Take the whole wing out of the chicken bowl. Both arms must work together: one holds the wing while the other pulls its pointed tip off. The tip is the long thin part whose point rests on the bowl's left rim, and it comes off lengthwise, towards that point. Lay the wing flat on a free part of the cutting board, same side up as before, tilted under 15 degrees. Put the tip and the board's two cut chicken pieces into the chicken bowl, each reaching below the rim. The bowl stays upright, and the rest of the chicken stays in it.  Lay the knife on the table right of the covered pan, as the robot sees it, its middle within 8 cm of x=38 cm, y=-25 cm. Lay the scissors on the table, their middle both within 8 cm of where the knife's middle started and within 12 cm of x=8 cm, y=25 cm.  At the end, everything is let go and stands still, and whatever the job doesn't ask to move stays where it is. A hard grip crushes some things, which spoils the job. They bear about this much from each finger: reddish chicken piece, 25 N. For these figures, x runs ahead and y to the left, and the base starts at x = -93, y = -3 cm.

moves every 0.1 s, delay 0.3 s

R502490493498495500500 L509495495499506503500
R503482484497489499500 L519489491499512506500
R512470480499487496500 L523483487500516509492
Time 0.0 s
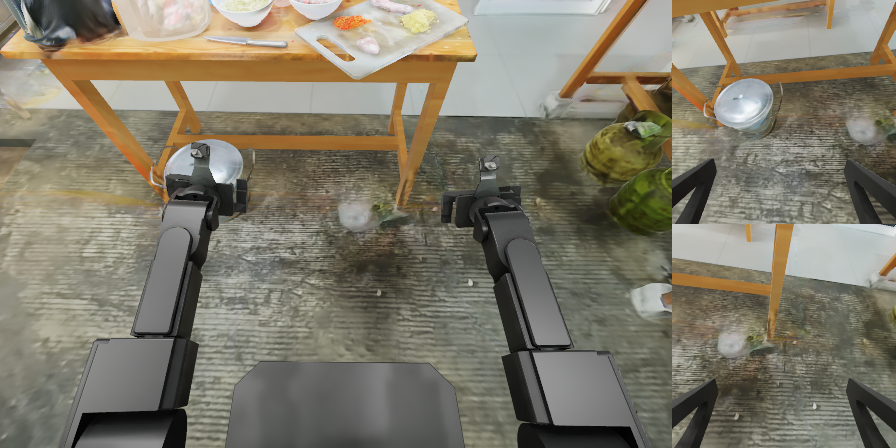C560 R575631348510557582599485499099e581604231 L438627353490553584599516502099e432603235

R513471476497486497500 L525481486499517510492
R511469478497486497500 L526479487500518510491
R514467479498487496500 L527478487501518509500
R512468479498487497495 L526481486500517509493
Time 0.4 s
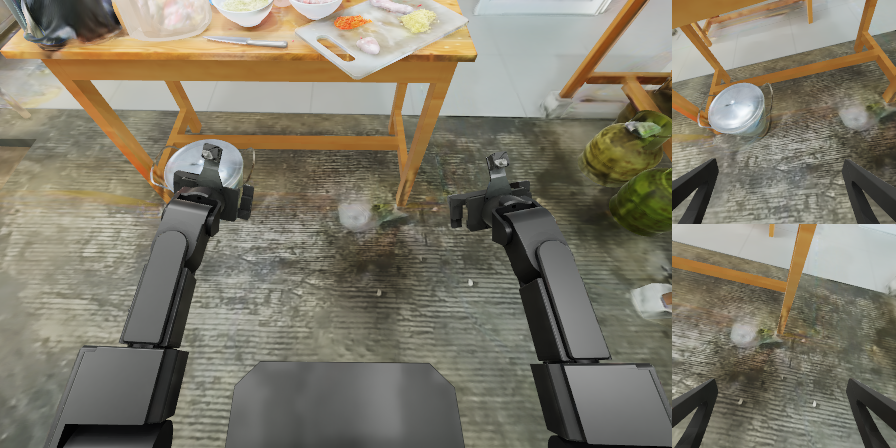C560 R574624342496561579598485517099e589601227 L444624349499555583596523485094e428602233

R513470478497487497495 L528481485499518509495
R512470479497487497500 L528481485499518509493
R513470479498487496500 L527478487500518509495
R512470478498487496500 L528477488501518508493
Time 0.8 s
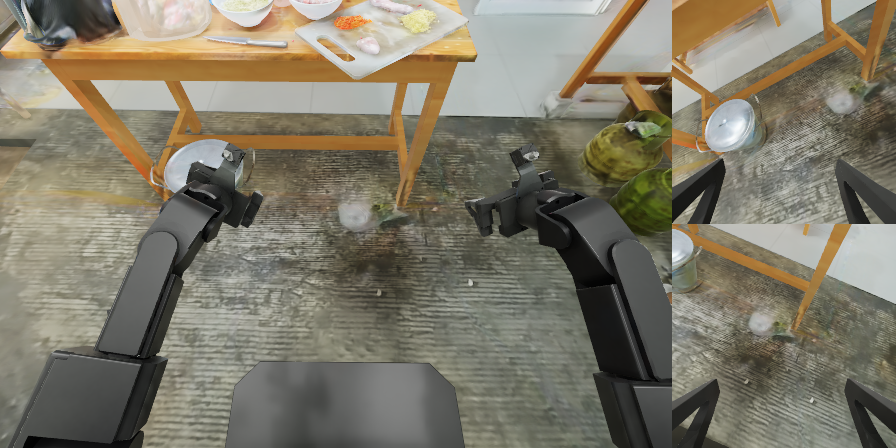C560 R575613333480566573591486538095e603595223 L454617344512558580586535462084e420599233

R512471478497487496500 L528475490501518508495
R511471479497486497495 L528478488500518508493
R511472479497486497495 L528477489501518508495
R513472480497487496500 L528478487501518509493
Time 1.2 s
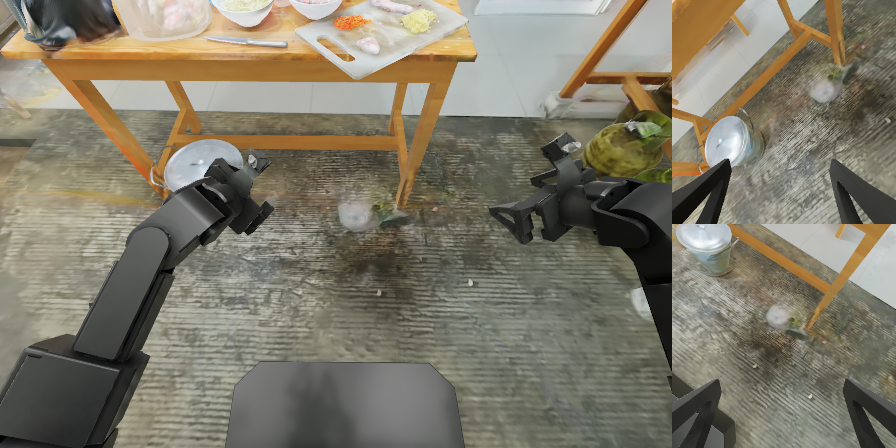C560 R577601324467570564581487557094e616585222 L465612338524563574568543441075e414595236

R511472479497487496500 L528478487500518509495
R511472479497487496500 L528478487500518508493
R510472480497486496500 L527478489501518508495
R511472480497486496500 L527480487500518508493
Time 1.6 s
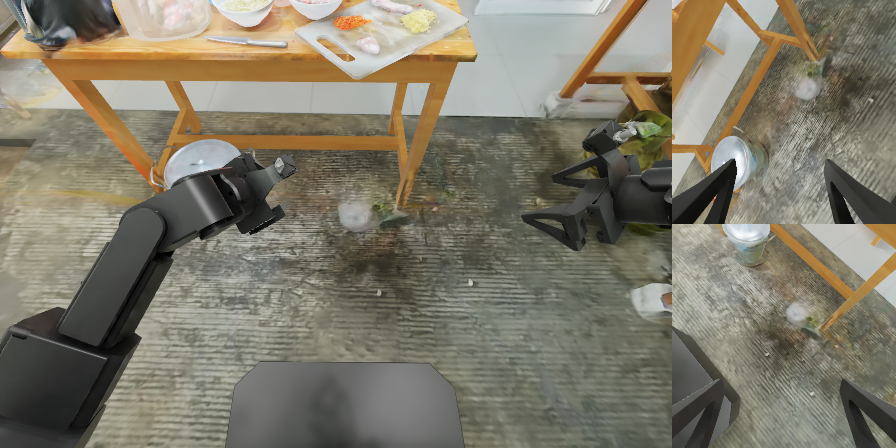C560 R579590315455573551567489574089e629572221 L475606332533569565545549425066e410592244

R510472480497486496500 L526481487500517509495
R510472481497486496494 L527481487501518509493
R509472482497486496494 L529480487500518508495
R509474481496487496500 L529480487500518508493
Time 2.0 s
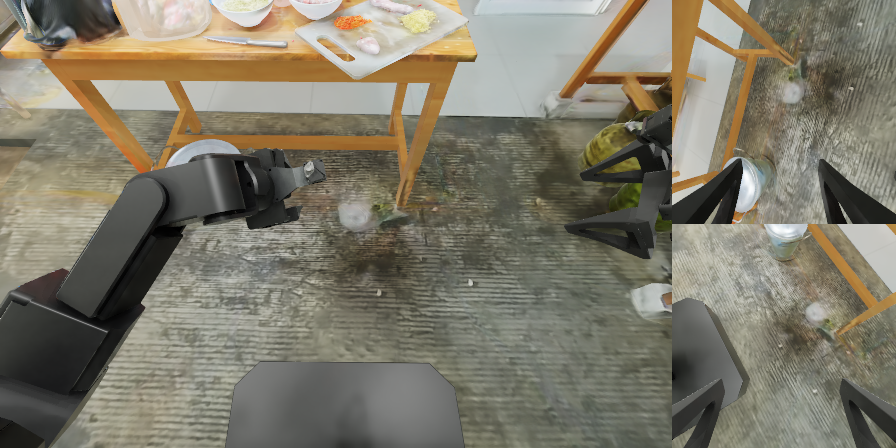C560 R581578306447577536549493587089e639556221 L485599326539575554519550416057e410588256

R510475481495487496500e513445504 L533480487500519507495
R510477482496487496500e510446504 L534482485499519507493e507469547
R511477485496489496500 L532483487500518508495e507462549
R508488493497495498500 L525485488500518510493
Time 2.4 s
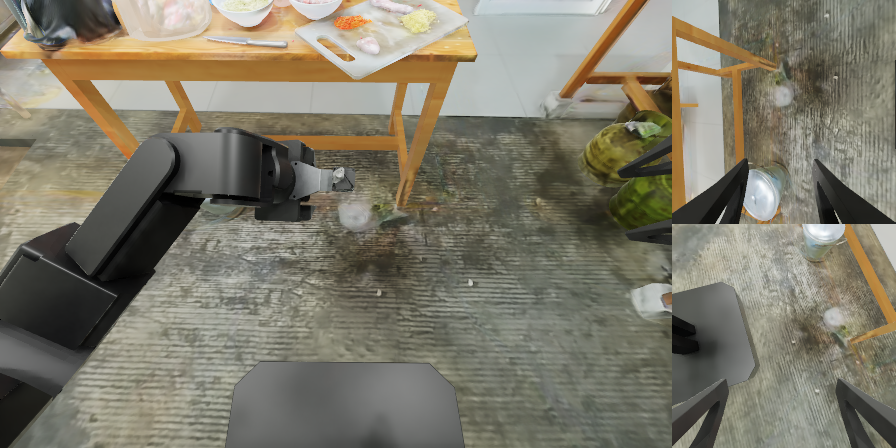C560 R583566297443579520529496596083e645537222 L494592321540581542491549413048e412581270

R506498500 L524487488499517509495
R504503501 L529487488499517509493e522459544
R503503501 L531485487499517509495e524452545
R503503501 L516491495501511507500
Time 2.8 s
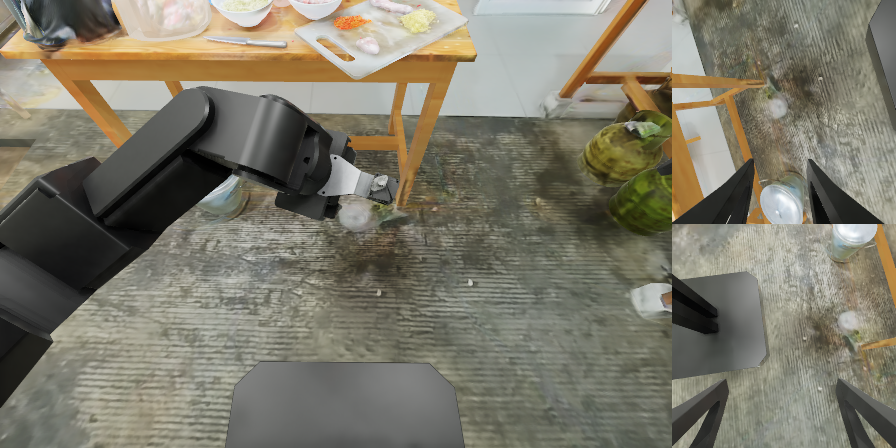C560 R585558291443581510516499599083e648522223 L505585315540587530464545418039e416568287

R503503501 L516494495499509505495
R502502501 L515497490497510506495e517467522
L519490494500510505500e519457526
L511492498502507505500
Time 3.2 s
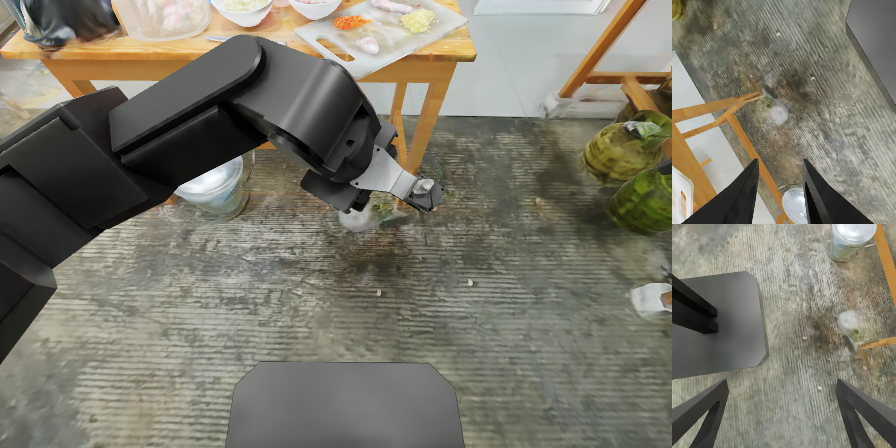C560 R585559292443582510516499599083e648522223 L514580311536591522445540426032e423553301

L511498496500506504500
L510500493498506503500e513473512
L510496497500505503500e511465513
L505495501502504504500
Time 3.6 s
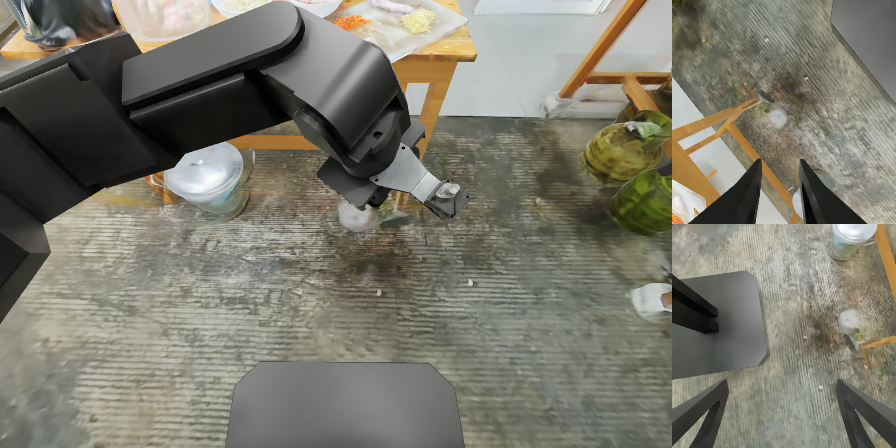C560 R586559292443582510516500599083e648522223 L518577308533593517435536433028e428542308

L509498496500504503500
L510499494499505503500e514473509
L509497496499505502500e513466509
L502496503502502503500
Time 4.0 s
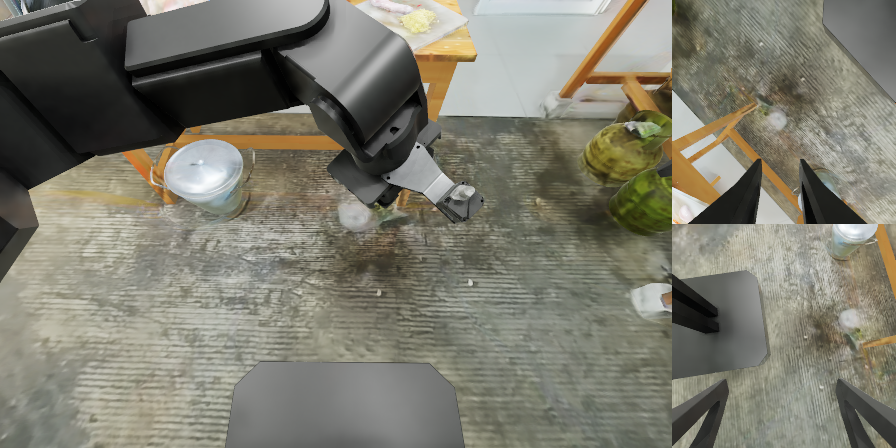C560 R586559292443582509516500599083e648522223 L521575307531594515430533437028e431532311

L502501501
L503504497
L503502498
L503502498
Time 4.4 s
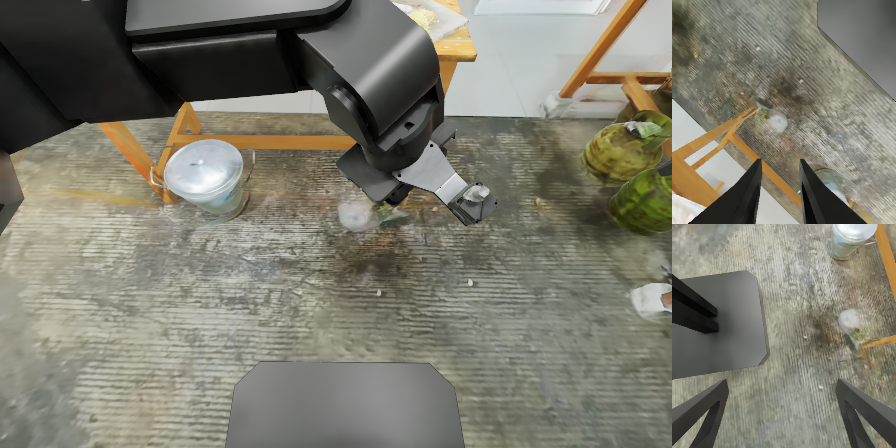C560 R586559292443582510516500599083e648522223 L523574306530595513426532440028e434524313

L503502498
L502502498
hold
hold
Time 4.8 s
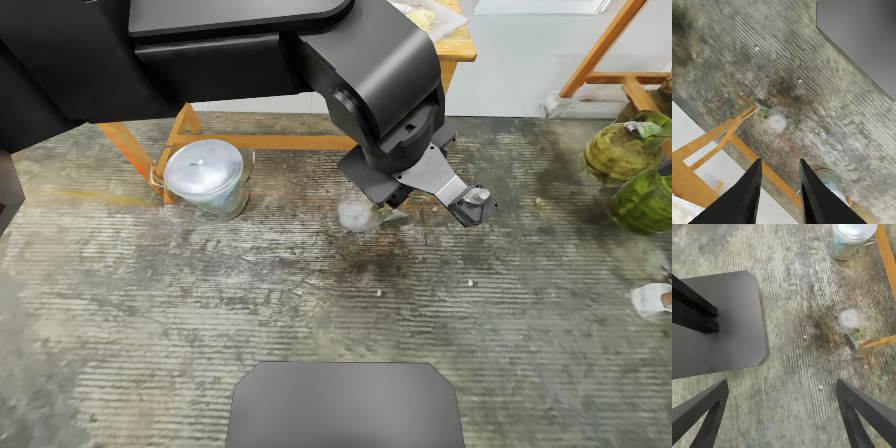C560 R586559292443582510516500599083e648522223 L523574306529595513426531440028e434524313

hold
B505501501
B510502501
B515503501
B518503501
B520504502
B520504502
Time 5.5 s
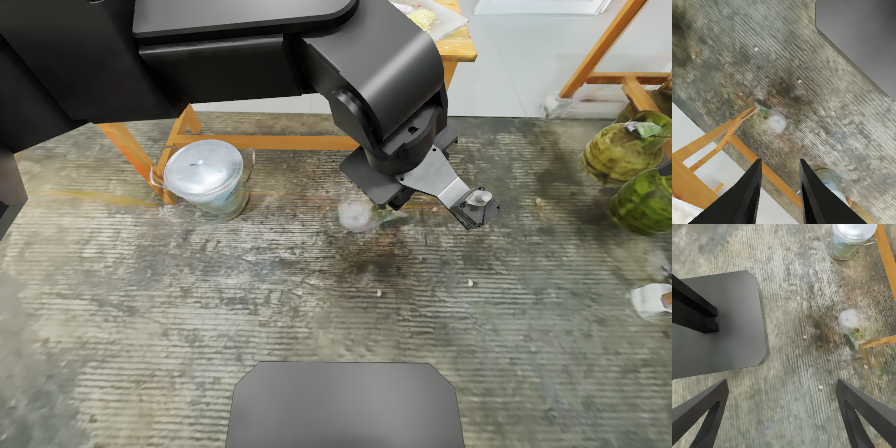C560 R586559292443582510516500599083e648522224 L523575306529595512426531440028e435524314

B520504502
B520504502
B520504501
B520504501
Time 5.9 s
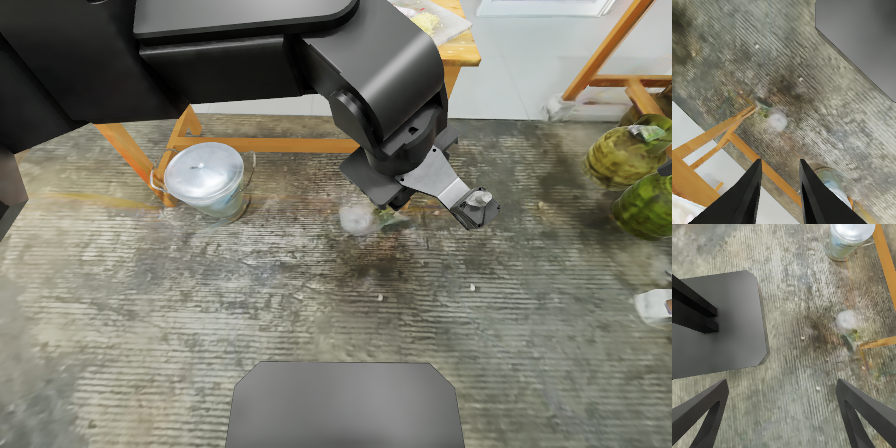C560 R583561291443582509515500599083e646524223 L520577304529595513427531439028e432527311

B520504502
B520504502
B520504502
B520504502
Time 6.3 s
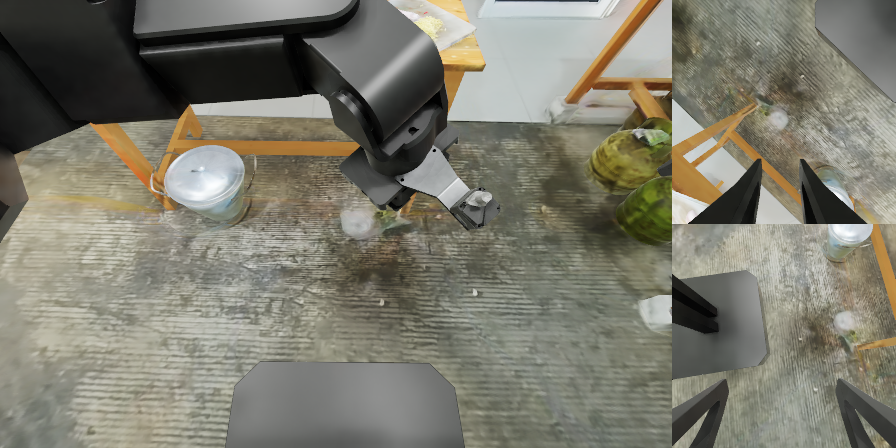C560 R583560293443582509515500599083e646522226 L521575305529595513427531439028e432525312

B520504502
B520504501
B520505501
B520505501
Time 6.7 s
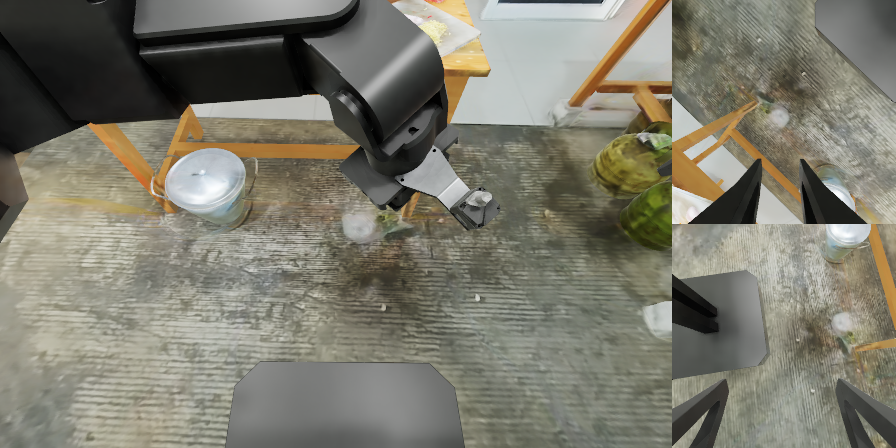C560 R584560293443582509516500599083e647522225 L521575306529595513426531440028e433525314

B520505502
B520504502
B520504502
B520504502
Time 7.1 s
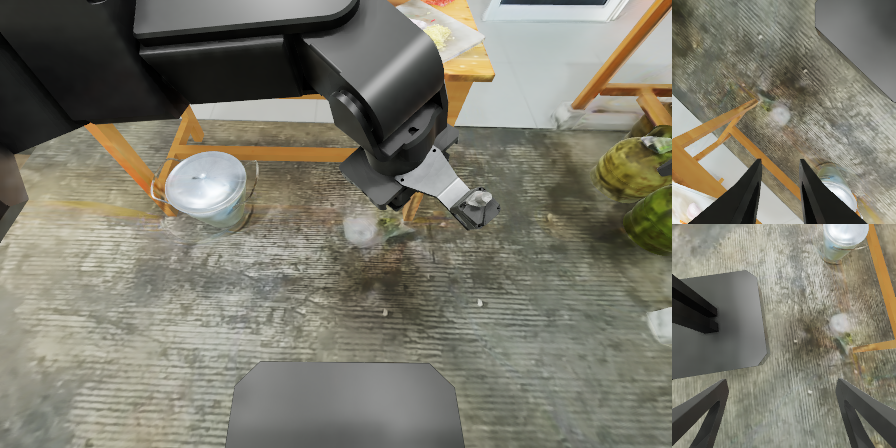C560 R586561291443582509516500599083e649523223 L523576304529595512426531440028e435526312

B520504502
B520504502
B520504501
B519504501
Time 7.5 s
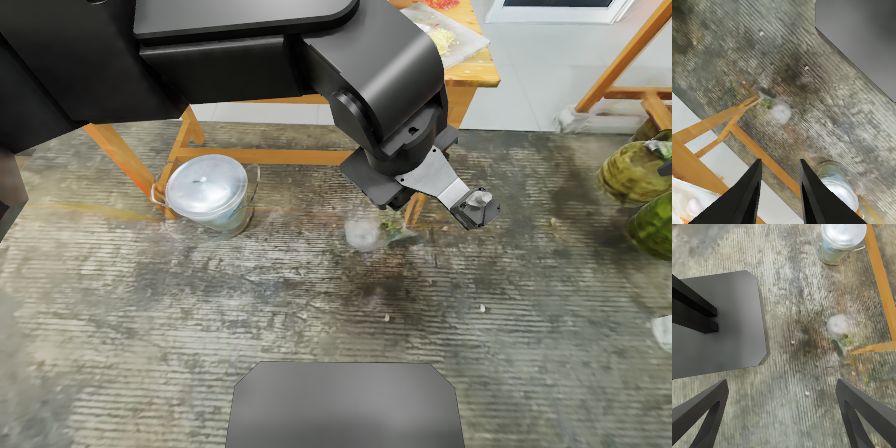C560 R587562291443582509515500599083e650525223 L525578304529595513427531439028e436528311

B519504502
B519504502
B520504502
B520504502
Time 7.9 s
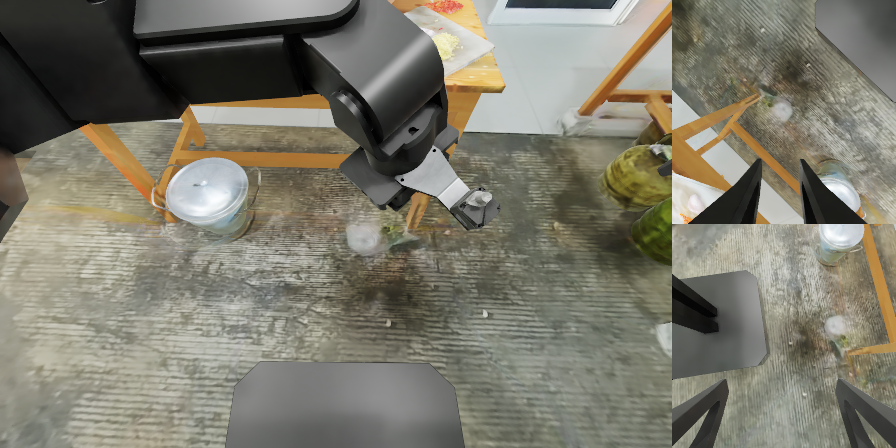C559 R587559290443582509516500599083e650521222 L525574303529595512426531440028e436524311

B520504501
B520504501
B520504501
B520504502
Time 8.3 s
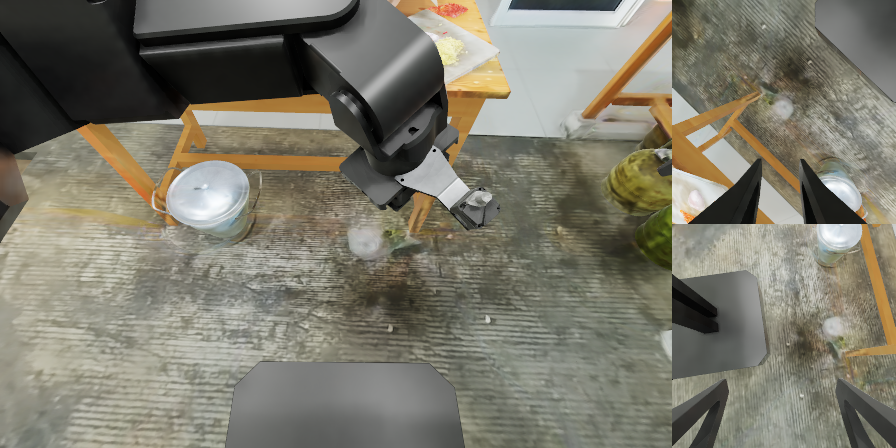C560 R588561291443582509516500599083e651523223 L526576304529595512426531440028e437526311

B520504502
B520504502
B520504502
B520504501
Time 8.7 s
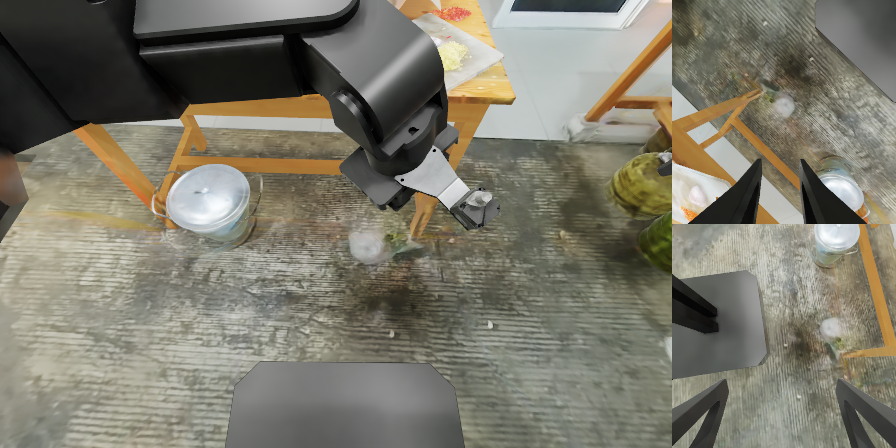C560 R585560294443582509515500599083e648523226 L522576306529595513427531439028e434526314

B520504502
B520505502
B520505502
B520505502
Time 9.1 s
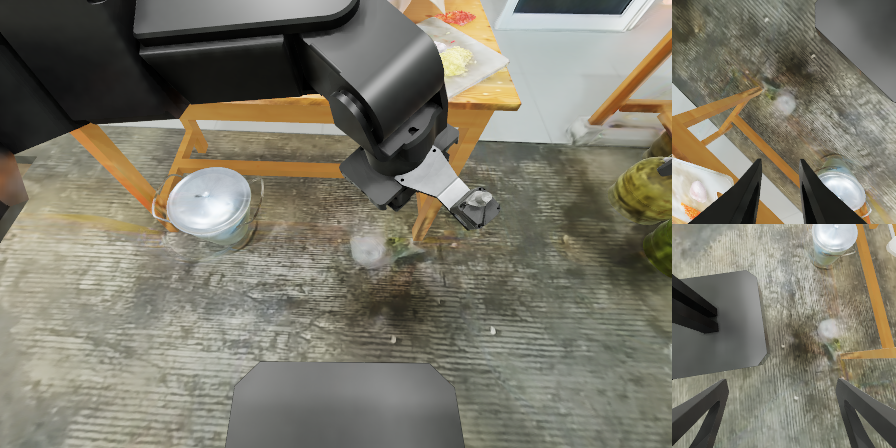C560 R588566294443582509516500599083e651528226 L526581307529595512426531440028e437531315

B520504501
B520504501
B520504501
B520504502
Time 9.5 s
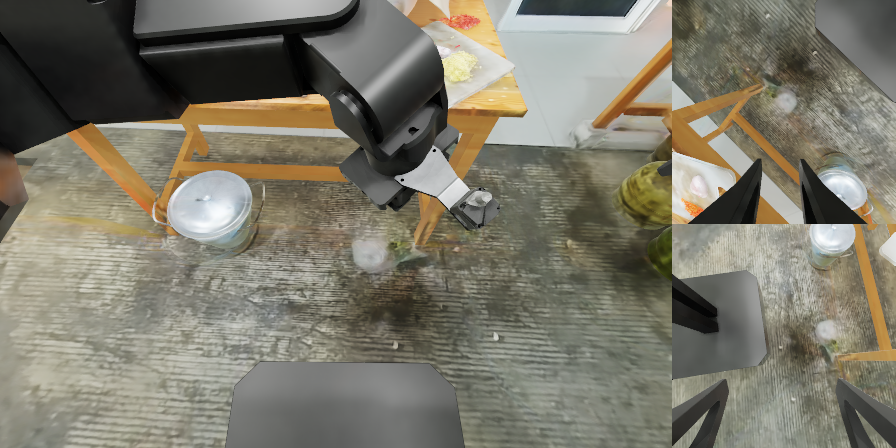C560 R585561291443582509516500599083e648524223 L523577304529595512426531440028e434527312

B520504502
B520504502
B520504502
B520504502
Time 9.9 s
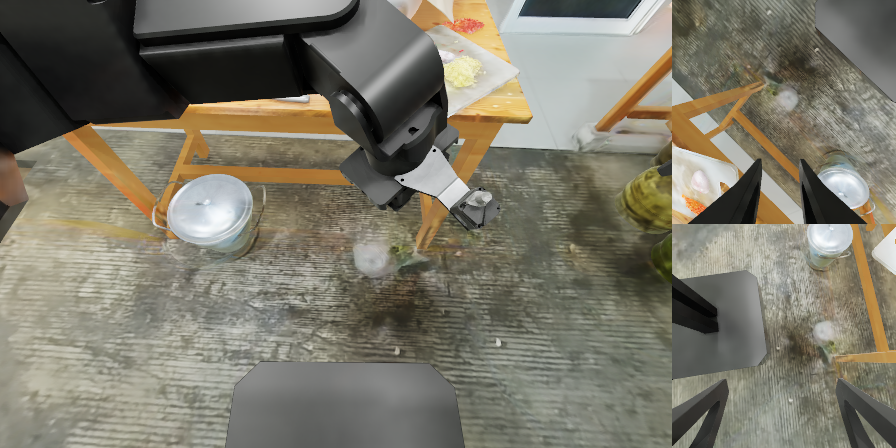C560 R585562295443582509515500599083e648525228 L522578308529595513427531439028e434527315

B520504502
B520504502
B520504501
B520504501
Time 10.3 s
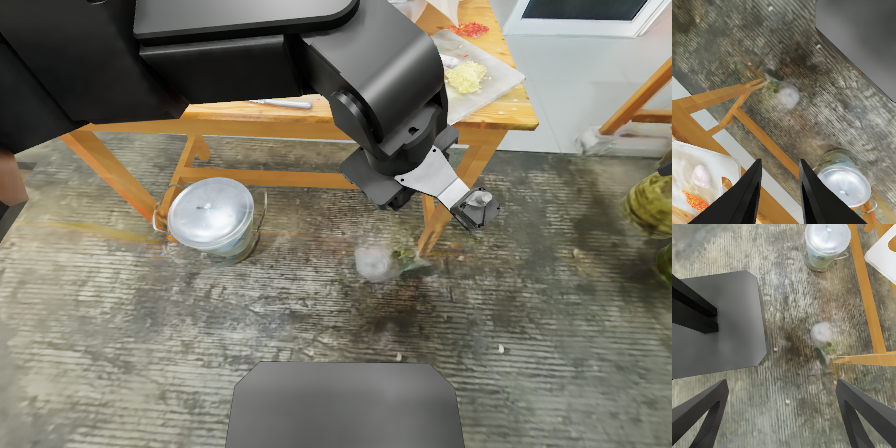C560 R587562290443582509516500599083e650524222 L525577303529595512426531440028e436527311

B519504502
B519504502
B519504502
B520504502
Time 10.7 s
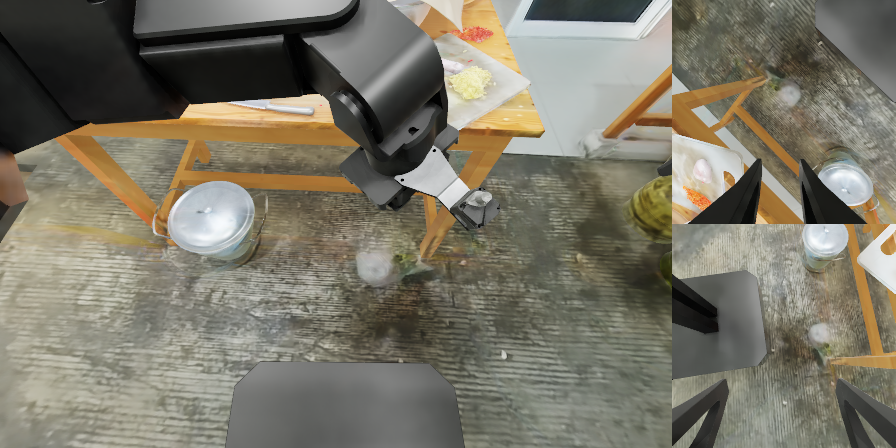C560 R584563290443582510517500599083e646526222 L522579304529595512426531440028e433529312

B520504501
B520504501
B520504502
B520504502
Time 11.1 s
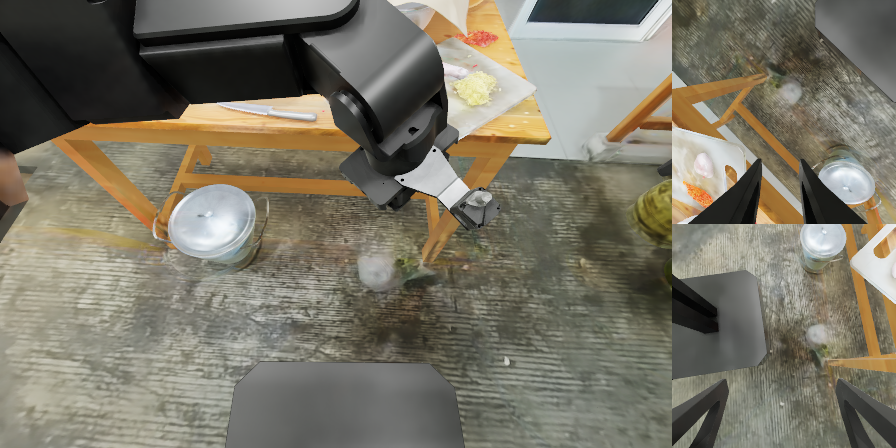C561 R583561292443582509516500599083e646524224 L521577305529595512426531440028e433527313

B520504502
B520504502
B520504502
B520504501
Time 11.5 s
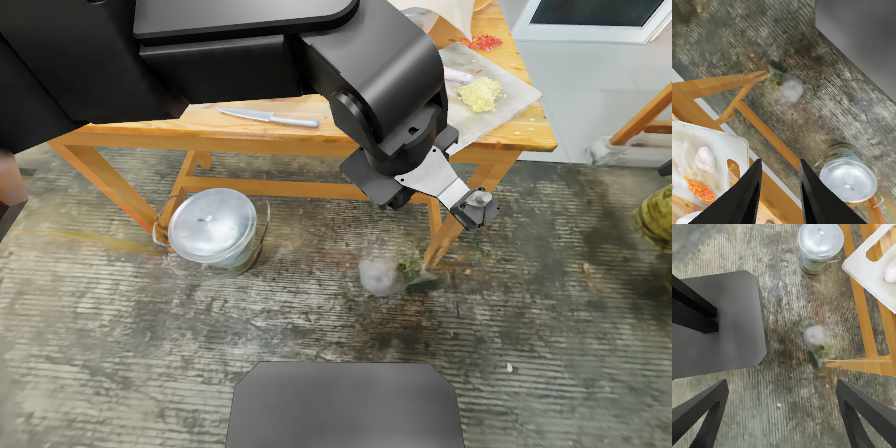C560 R581559292443582509516500599083e644522224 L519575305529595512426531440028e430525313

B520505501
B520505502
B520504502
B520504502
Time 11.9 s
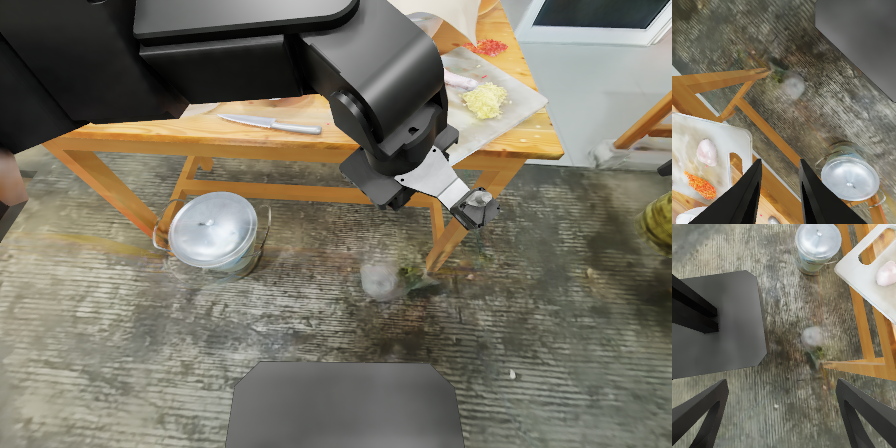C560 R582562291443582509515500599083e645524223 L519577304529595513426531439028e431527311

B520504502
B520504501
B520504501
B520504502
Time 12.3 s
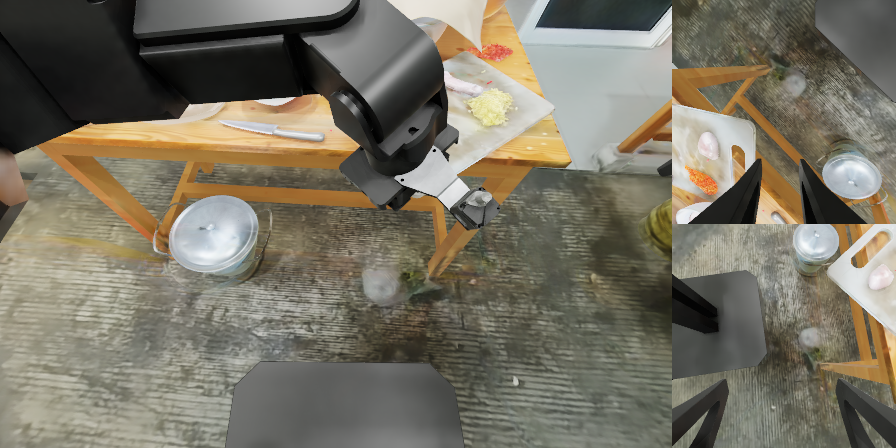C560 R585557292443582509516500599083e647520224 L522573305529595512426530440028e434523313

B520504502
B520504502
B520504502
B520504501
